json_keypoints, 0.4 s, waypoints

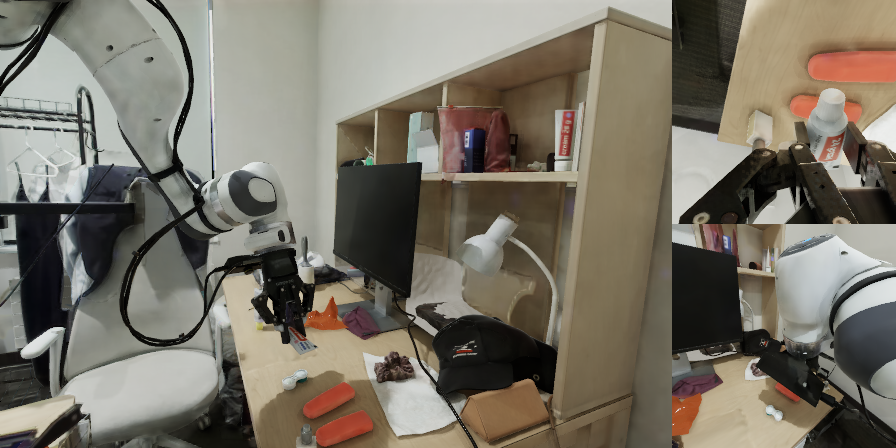R 501 65 162, 6 -36 -93, 99 13 1, 31. Camera 234 -486 461, 54 83 -13, 84 -55 2
{"arm": {"points": [494.3, 108.8, 273.4, 475.6, 61.6, 161.7, 526.5, 68.5, 162.1]}}

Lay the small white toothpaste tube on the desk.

{"arm": {"points": [464.3, 115.7, 223.3, 458.1, 73.6, 110.7, 478.1, 75.8, 110.5]}}
